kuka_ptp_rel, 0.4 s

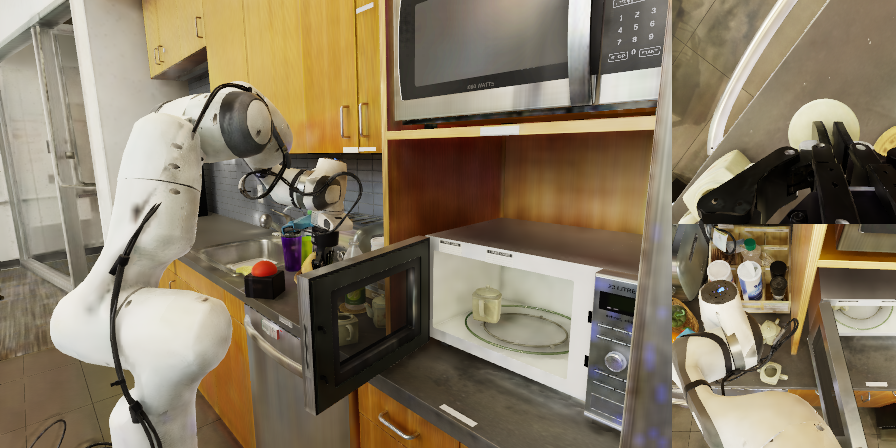R joints 25 20 -8 -104 12 122 76, 590 222 119, -6 11 -99, 91 42 -1, 10. Camera -231 -559 504, 74 65 -19, 65 -76 -4

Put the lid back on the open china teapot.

PTP_REL {A1 -2.05, A2 -4.12, A3 -1.37, A4 -5.92, A5 -0.30, A6 1.41, A7 -5.15}
GRIP(0.0)
